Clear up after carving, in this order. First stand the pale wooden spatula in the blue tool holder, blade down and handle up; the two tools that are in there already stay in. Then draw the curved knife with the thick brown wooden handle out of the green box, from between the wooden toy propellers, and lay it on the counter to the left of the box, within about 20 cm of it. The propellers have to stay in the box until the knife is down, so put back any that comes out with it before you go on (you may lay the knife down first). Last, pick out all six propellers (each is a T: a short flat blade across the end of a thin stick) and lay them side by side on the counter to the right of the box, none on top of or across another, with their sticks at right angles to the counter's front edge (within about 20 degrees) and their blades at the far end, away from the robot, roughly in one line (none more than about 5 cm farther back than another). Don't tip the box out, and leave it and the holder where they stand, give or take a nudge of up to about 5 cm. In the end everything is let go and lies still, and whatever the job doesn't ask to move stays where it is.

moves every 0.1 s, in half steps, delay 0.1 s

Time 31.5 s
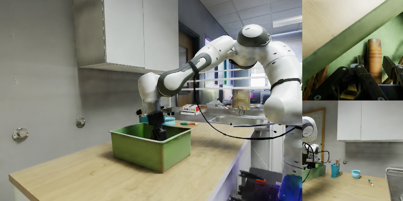C503 R512569441519597488525484404038e610457446

R502500499499500498462
R502500499499500498462
R502500499499500498465
R502500499499500498476
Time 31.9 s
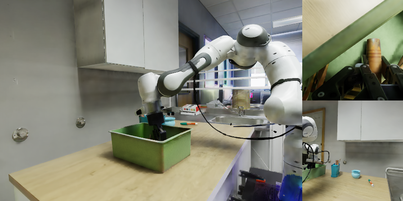C503 R512569441519597488525484404024e610457446

R502500499499500498477
R502500499499500498477
hold
hold
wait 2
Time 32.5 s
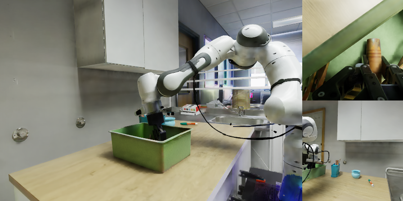C503 R512569441520597489525484404024e609457446

R506488500500500492490
R511478501502500485490
R515458500505500472490
R516442500507502463490
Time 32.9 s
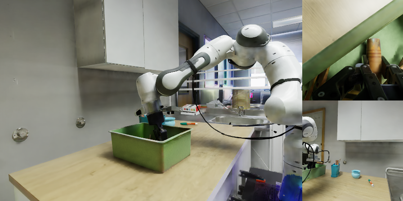C503 R514567442526596490524483404024e608457446

R518430497509502456490
R518426497508504452490
R519426495506506451490
R517430495503506450490
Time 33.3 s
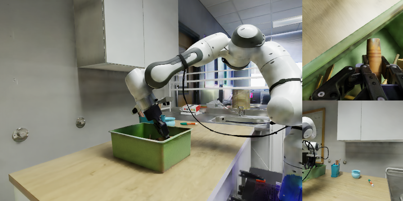C503 R519557443547588498522485404024e599459442

R514436496503508450490
R510440497503508450490e403568493
R511450501502508454490
R514456505503506458490
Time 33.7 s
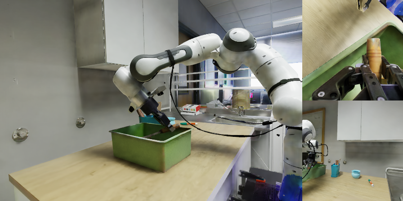C503 R524544443569572501518485403024e589463439

R534466512501506473490
R552474517500506484490
R548486518498506494490
R563476518
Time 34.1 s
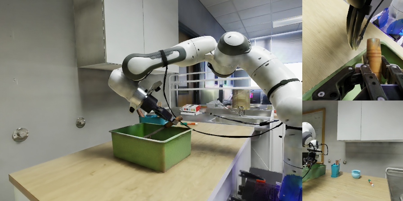C503 R528537444579561501514484402024e584466437

R580464514
R581432508
R573408503
R553428498e551442458
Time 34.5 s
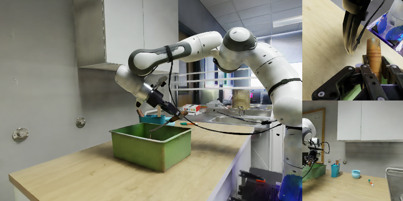C503 R536529447579561499511484402024e590461437

R534460495e534460466
R523492494
R520512497
R518518499
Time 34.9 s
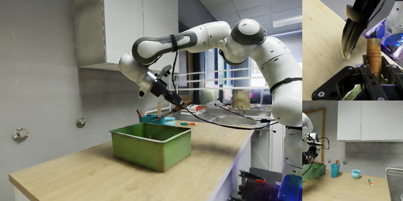C503 R539520446578562501512486402024e595455433

R515520500
R511516501
R504510501
R500504500
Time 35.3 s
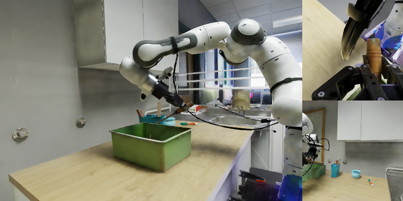C503 R541522446580560499512483402024e595455433

hold
hold
hold
hold
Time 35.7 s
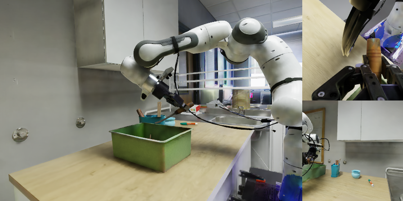C503 R542522446579561499512483402024e596454433

hold
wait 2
R487502481501500502490
R474502464501502504490
R457502441503504505490
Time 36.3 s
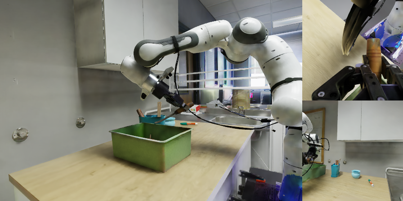C503 R541522446579562499513483402024e596454432

R445500424506506507490
R439498419506508507490
R432498417506508509490
R428500418505510509490
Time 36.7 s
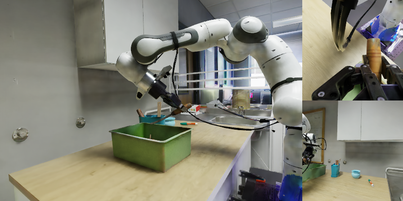C503 R536522435576565500513485402024e594454430

R427502418502512508490
R427504418502514508490
R427504418502514508490e444536490
R427506418502514508490e443536486
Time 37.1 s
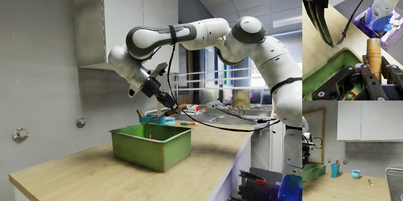C503 R528522423572569500512488402024e589456427

R427504418504514507490
R426504416504514507490
R426504416504514507490
R426508416504514507490
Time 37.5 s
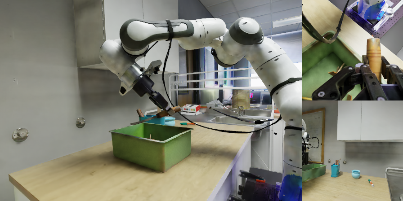C503 R519522411568573499510490401024e584458424

R426514416503514505490
R428518416503516505490
R428530418503516505490
R431540419504516507490
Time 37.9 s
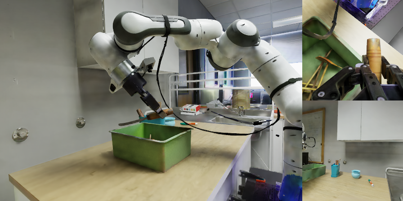C503 R510523399564577498507492401024e579461420

R434546422506516507490
R441562433506516507490
R448576444505516505490
R455586454507516504490
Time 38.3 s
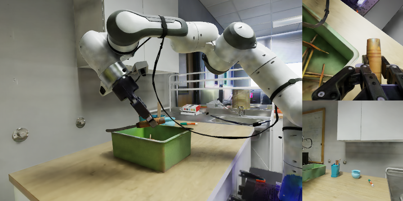C503 R502529388558581497503494400024e574465418

R467598469507514504490e475524490
R478608479509512504490e484516494
R488612487511512503490
R496612486511512503490
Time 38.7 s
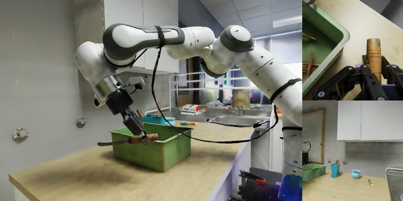C503 R497541383554584495499494400024e571467417

R501606487511510503490
R502598491511508503490
R503584495509508502490
R504572499508506500490
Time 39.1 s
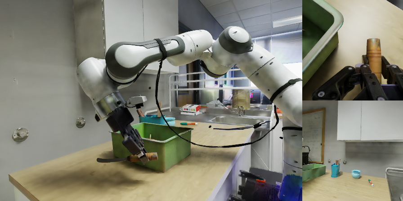C503 R496555381551586494495496400024e571468417

R502562501508504498490
R502554501508504498490
R500548500508504498490
R500544500508504498490
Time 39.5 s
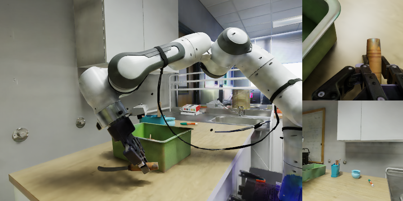C503 R496562381550586494494496400024e571469418

R500542500507504496490
R502540499507502496490
R500536500507502496490
R499536498507502496490
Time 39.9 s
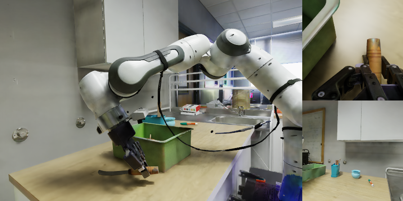C503 R496565381550586494494497400024e570470419

R499534498508502498490
R499530498508502498519
R501526498508502498519
R501522498507502496519
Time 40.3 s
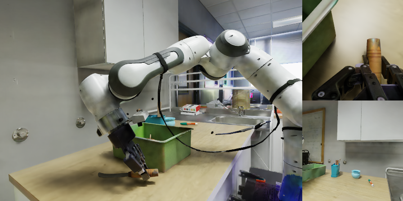C503 R496566381550586494494496400028e570470419

R502522499507504496510
R502522499507504496500
R501520498505502497500
R499514496
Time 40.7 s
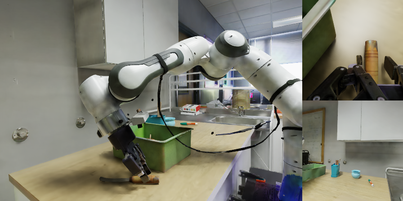C503 R496568381550586495493498400042e569471419

R499506496
hold
R494494502
R495494503
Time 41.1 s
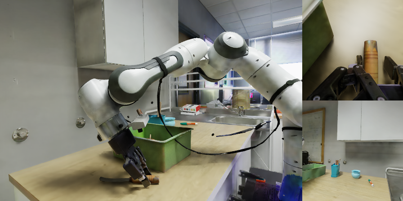C503 R497570380551586496493500400042e568472419

R497494503
R499496502
hold
hold
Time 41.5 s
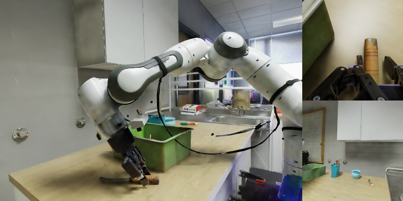C503 R496569381550586496492500400042e568472419

R504498499
hold
hold
hold
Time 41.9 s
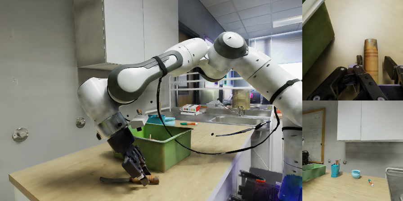C503 R496569381551586496493500400042e568472419

hold
hold
R500476500
R500452500
R500412500500502508500
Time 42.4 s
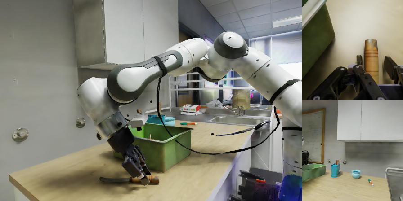C503 R496568381551586496493500400042e569472419

R501376496500504516500
R506348500502506531488
R515334509504510540488
R531356546508512545486
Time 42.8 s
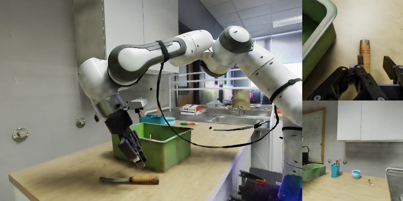C503 R493553380544590495491499400035e574465417

R544392579511512549495
R552440604513512550500e704370404
R557476615516514552500e702390366
R555504589516510537500
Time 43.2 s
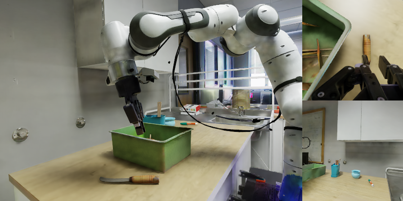C503 R492533388521597493486496401025e594449413

R557512590518510537500
R552510586516510535500
R548512587514510536500
R544512571511510526500e587486400
